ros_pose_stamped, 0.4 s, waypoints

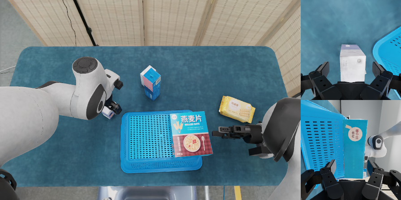R 360 -296 125, 8 100 -1, 0 1 100, 63. L 489 156 68, -3 1 -100, -55 -84 1, 85. Camera 209 -27 830, 38 0 -92, -1 -100 0
right_pose: {position: {x: 0.3602, y: -0.2955, z: 0.1250}, orientation: {x: 0.028, y: 0.709, z: 0.704, w: 0.030}}
right_gripper: {position: 0.0635}
left_pose: {position: {x: 0.4891, y: 0.1562, z: 0.0683}, orientation: {x: -0.958, y: 0.285, z: 0.015, w: 0.001}}
left_gripper: {position: 0.0845}

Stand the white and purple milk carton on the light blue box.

right_pose: {position: {x: 0.3535, y: -0.2920, z: 0.1282}, orientation: {x: 0.018, y: 0.707, z: 0.707, w: 0.014}}
right_gripper: {position: 0.0636}
left_pose: {position: {x: 0.4859, y: 0.1569, z: 0.0701}, orientation: {x: -0.959, y: 0.284, z: 0.013, w: 0.001}}
left_gripper: {position: 0.0247}
